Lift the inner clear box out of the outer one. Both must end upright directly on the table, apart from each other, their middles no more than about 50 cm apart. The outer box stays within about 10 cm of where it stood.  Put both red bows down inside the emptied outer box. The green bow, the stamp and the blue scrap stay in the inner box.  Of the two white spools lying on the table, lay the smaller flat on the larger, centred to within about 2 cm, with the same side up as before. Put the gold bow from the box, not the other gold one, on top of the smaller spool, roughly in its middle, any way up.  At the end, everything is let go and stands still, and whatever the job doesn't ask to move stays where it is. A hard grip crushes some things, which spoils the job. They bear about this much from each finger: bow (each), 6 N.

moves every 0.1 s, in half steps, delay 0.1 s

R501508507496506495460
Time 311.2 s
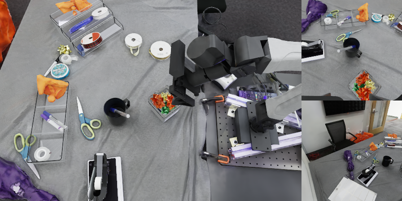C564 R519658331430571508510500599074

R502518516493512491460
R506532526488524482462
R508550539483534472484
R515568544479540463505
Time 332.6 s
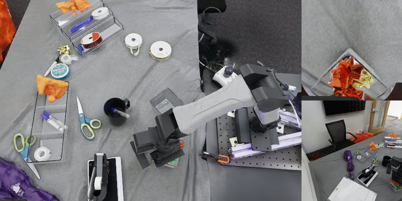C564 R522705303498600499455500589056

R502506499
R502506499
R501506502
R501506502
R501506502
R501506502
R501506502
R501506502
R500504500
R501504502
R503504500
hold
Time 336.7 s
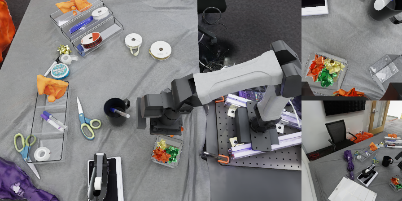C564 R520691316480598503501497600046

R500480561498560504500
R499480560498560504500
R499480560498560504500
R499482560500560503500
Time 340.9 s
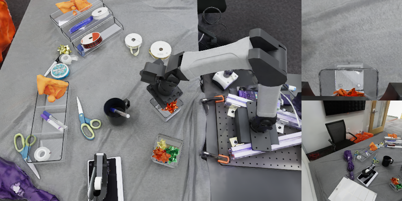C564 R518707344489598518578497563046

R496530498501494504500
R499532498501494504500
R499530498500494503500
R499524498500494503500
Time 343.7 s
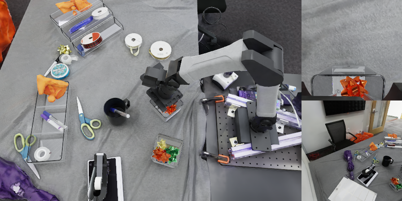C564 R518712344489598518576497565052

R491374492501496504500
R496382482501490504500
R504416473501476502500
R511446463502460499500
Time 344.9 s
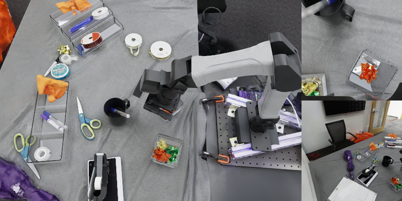C564 R517693330478597510534498594061

R482476455504442515500
R482474455504442515500
R482474455504442515500
R482476455503442513500
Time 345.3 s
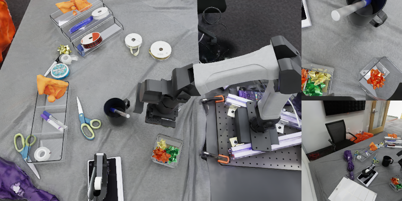C564 R516692323473596504506498600061

R484476454503442513500
R484476454503440513500
R483474452504440515500
R483474452502440516500
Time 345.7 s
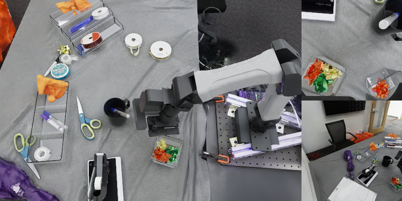C564 R516692317471596497478497598061

R480472452502442516500
R480472452502442516500
R480470452502442516500
R479468451502440516500
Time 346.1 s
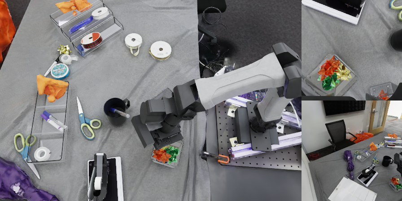C564 R515692310471595489452495588061

R476468450501440517500
R473466453500444516500
R473468463500458516500
R474470467500464513500
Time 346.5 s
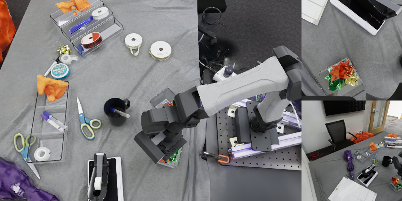C564 R515690304472594482430493572061

R480478472500468510500
R482478471500468510500
R483482472501470507500
R485484478501478504500
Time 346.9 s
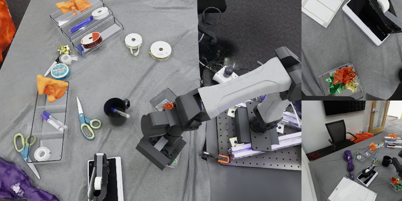C564 R513689301472593478421490560061

R485486478501478504500
R490490477502478503500
R494492479501478502500
R495494484501484502500
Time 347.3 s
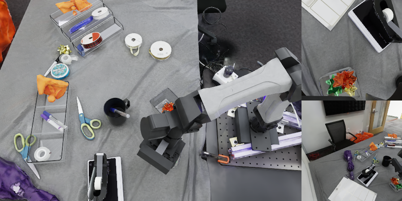C564 R512688299471592475416488553061

R494492489500490500500
R495492494502494499500
R495492494
R498492494
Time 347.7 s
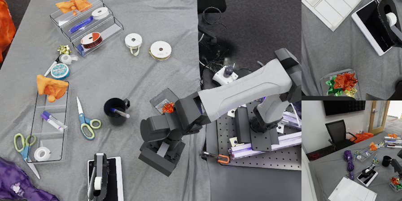C564 R511688298472592474414488549061

R501496494
R503498498
hold
hold
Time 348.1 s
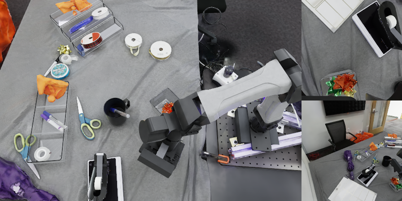C564 R511687297472592474413488548061

hold
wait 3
R502516496500498497500
R504530492502498493500
R504546489503496488500
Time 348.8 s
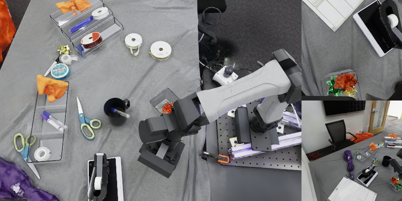C564 R511688297474593474413489547061

R506552488504496486500
R505546493504498489500
R505536496504498492500
R502530499502500493500
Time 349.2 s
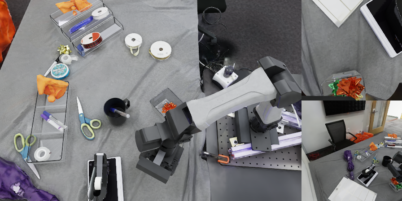C564 R513696296482595476411495546061

R503532500504500492500
R503534500504500492500
R503530500502500493500
R501518502
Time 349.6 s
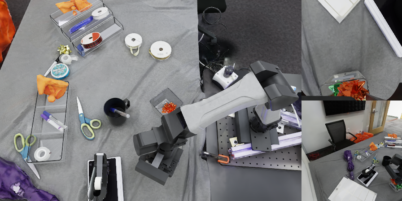C564 R514701296488597478411499545061

R501514502500500497500
R501516502500500497500
R503520500502500496500
R501518502
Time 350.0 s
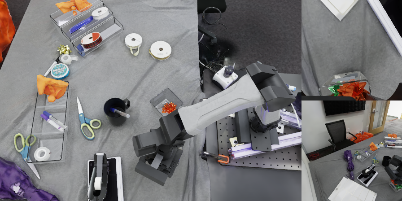C564 R514703296490597478411501545061

R503516500502500496500
R504518499
R503516498
R503514498
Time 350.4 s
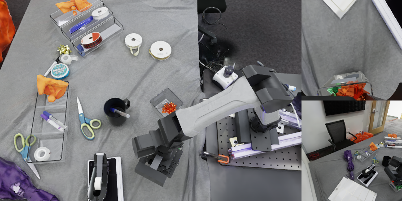C564 R514705296492597479411502545061

R503512498
R503510500
R503510500
R503510500
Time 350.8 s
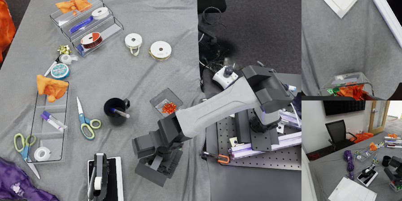C564 R515705296492597479411502545061

R503510500
R501510502
R501508502
R498504501
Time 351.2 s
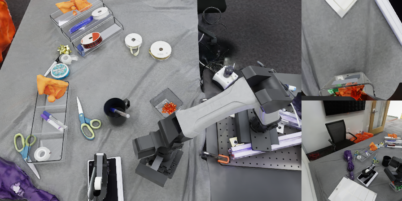C564 R515706296492597479411503545061

hold
hold
hold
hold
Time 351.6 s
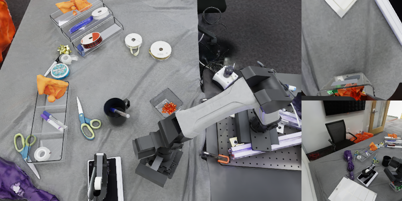C564 R515706296492597479411502545061

hold
R501500502502500499495
R501500502502500499495
R501500502502500499495
R501500502502500499495
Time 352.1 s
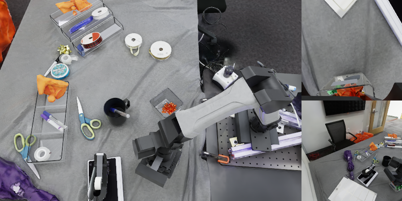C564 R515706296492597479411502545054

R501500502502500499495
R500500500502500499495
R500498500502500499495
R500498500500500500495
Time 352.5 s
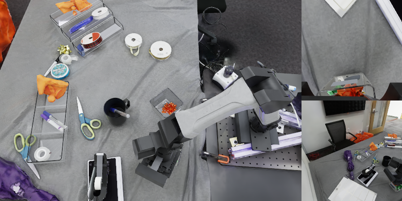C564 R515707296492597479411503545047

R500496500500500500495
R500494500500500500495
R500494500500500500495
R500494500500500500509
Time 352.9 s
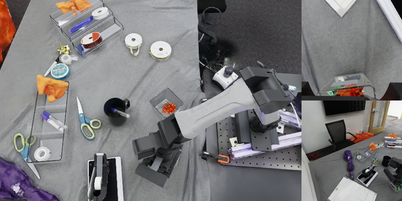C564 R515707296493597479411503545046

R500496500
R500482500498500504500
R498470501498500507500
R497446500496500514500
R497422500493500521500
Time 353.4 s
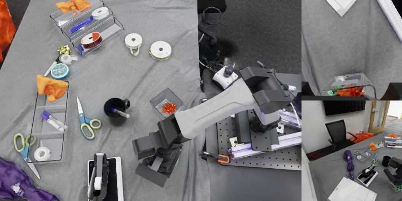C564 R515707296493598479411503545046

R497398500490500529500
R500390503489500532500
R506412513492508525500
R510438525494516518500
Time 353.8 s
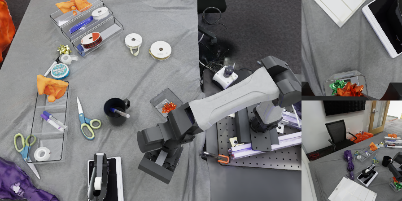C564 R513693296479595475411493545046

R511468537495532509500
R511484545495544504500
R502488557495554504500
R497488561495560507500
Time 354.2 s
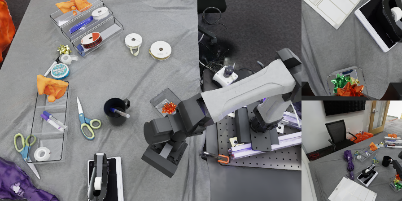C564 R516688298474594476417491555046

R495486561495560509500
R492486557495562509500
R489484557493562511500
R489486557493562511500
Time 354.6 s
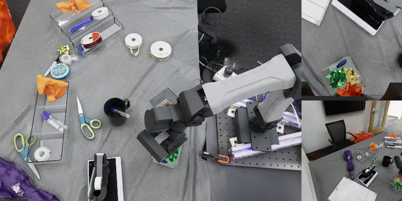C564 R516688306470594484435493576046

R490488559494562512500
R493488559496562511500
R492486557496560511500
R492486557494562512500
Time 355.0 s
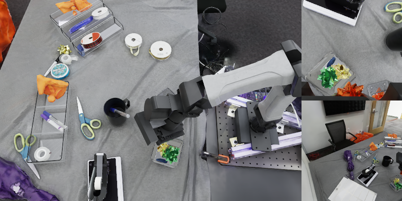C564 R516688313467594492459493591046

R493486559494562512500
R493486559494562512500
R493488559496560511500
R493488559496560511500
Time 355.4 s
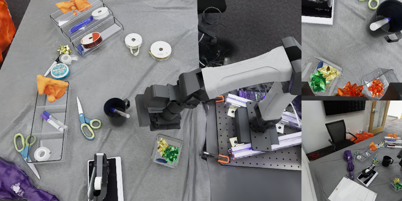C564 R516688321466594501486494599046

R495488558496560511500
R495488558497562510500
R495488558496562508500
R496488559496562508500
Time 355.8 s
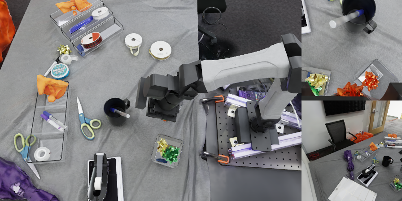C564 R515688328466594510514495599046

R496490559497562505500
R497492561497562505500
R500496558497560502500
R502500554496556501500
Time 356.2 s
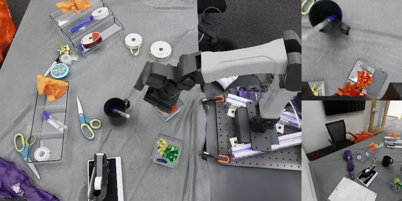C564 R514687336468593518541497591046

R504502543497544500500
R503500536497540500500
R503500533497534500500
R502500532497532500500
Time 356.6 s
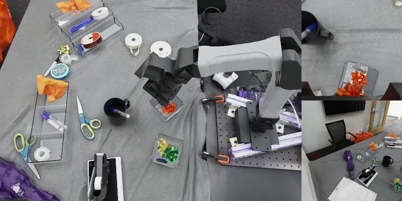C564 R514687341472593523559497581046

R503500533497532500500
R504500527499526498500
R503500526500524500500
R504500527498524501500
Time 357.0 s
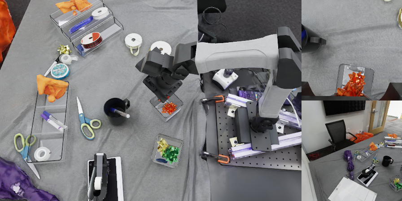C564 R513687344476594525568498573046

R504500527498524501500
R501500524500518500500
R499500518500514500500
R500500513500508500500
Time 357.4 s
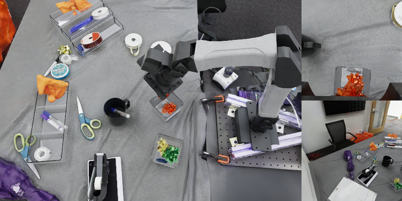C564 R514687346478594527573498568046

R502500512500508500500
R502500512500506500500
R502498512500506500500
R502500512
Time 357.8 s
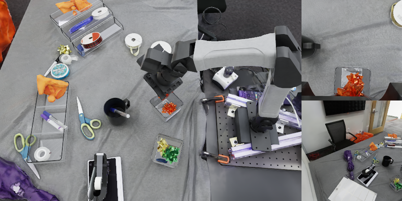C564 R514687346478594527574498567046

R500500510
R501500504
hold
hold
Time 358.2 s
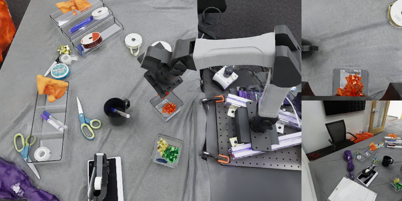C564 R514687348479594528576498565046

hold
R497516502
R495530507
R495546509
R493558511
R493566508
R492568506
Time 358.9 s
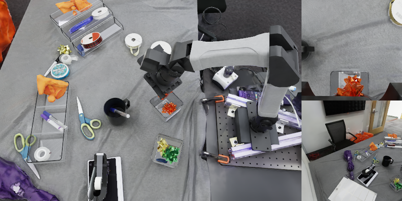C564 R514692349481594528576497564046

R490566503501498507500
R490560503501498507500
R487546503502498509500
R487540503502498509500
